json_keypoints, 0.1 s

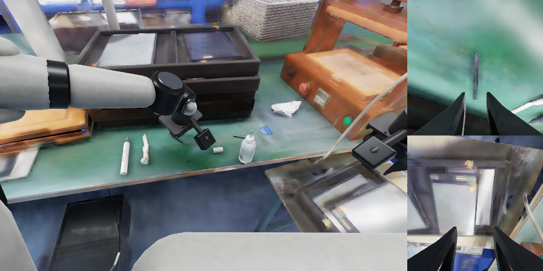R 313 -306 116, 3 -9 -100, 91 42 -1, 38. L 486 140 29, 23 25 -94, -75 67 -1, 21. Base. Camera 63 60 455, 70 0 -72, 0 -100 0
{"right": {"points": [309.5, -295.7, 235.8, 287.3, -318.1, 116.4, 339.7, -293.8, 116.1]}, "left": {"points": [457.6, 109.6, 141.4, 470.4, 153.6, 28.5, 501.2, 126.0, 28.9]}, "base": [0.0, 0.0, 0.000]}

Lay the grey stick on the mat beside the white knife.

{"right": {"points": [309.7, -295.5, 235.6, 287.0, -318.1, 116.3, 340.2, -293.3, 115.9]}, "left": {"points": [459.2, 111.5, 134.9, 471.6, 155.8, 22.1, 503.0, 127.9, 22.4]}}
